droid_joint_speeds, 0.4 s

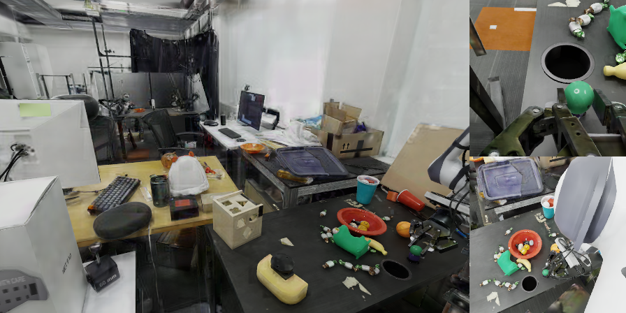R joints -63 64 3 -100 37 116 13, 315 -281 49, 23 78 -58, 96 -28 -1, 31. Camera 250 598 603, 71 -61 -35, -65 -76 1

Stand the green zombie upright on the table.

[0.01, 0.00, -0.02, 0.00, 0.01, -0.01, -0.01, 1.00]
